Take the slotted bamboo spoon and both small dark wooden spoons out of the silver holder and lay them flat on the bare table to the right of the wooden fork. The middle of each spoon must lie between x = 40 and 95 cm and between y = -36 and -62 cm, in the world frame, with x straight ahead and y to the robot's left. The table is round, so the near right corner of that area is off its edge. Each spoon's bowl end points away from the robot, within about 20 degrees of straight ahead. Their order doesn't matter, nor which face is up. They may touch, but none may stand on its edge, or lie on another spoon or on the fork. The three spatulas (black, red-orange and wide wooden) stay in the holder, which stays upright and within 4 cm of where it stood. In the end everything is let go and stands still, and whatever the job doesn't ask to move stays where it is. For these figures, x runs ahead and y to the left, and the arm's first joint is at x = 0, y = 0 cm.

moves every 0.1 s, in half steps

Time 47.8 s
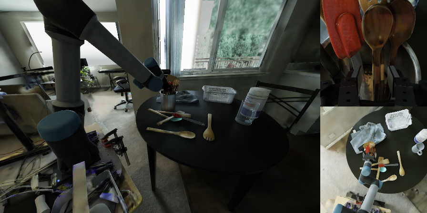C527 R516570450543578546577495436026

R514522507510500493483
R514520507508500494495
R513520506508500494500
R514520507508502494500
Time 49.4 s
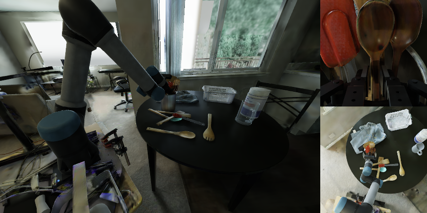C527 R520577454547572552577496436015

R508504504
R508504504
R508504504
R507504503
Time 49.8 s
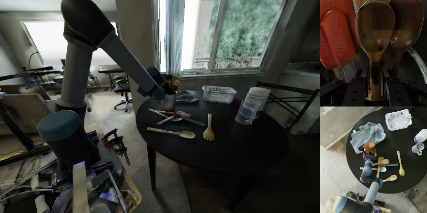C527 R521577454547572552577496436015

R505504504
R505504504
R506504506
R507502503
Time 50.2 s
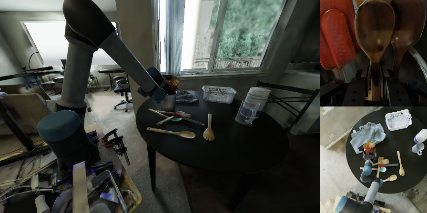C527 R521578455547572552577496436015

R507500503
R506500501
R503498501
R503498501500500500485
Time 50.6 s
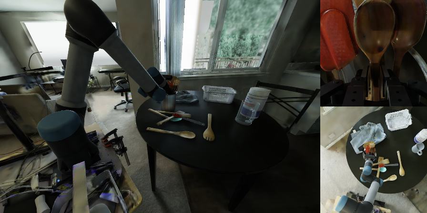C527 R521578455547572552577496436015

R503498501500500500485
R503498501500500500485
hold
R502500499500500500490
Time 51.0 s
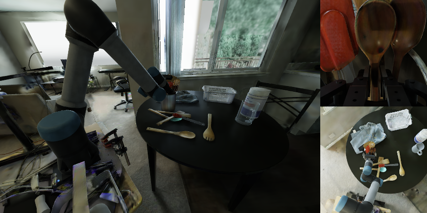C527 R522578455547572552577496436010

R502500499500500500490
R502500499500500500490
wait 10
R501470502503500498490
R506394501512500492490
R507296500522502486490
R500210493531502477490
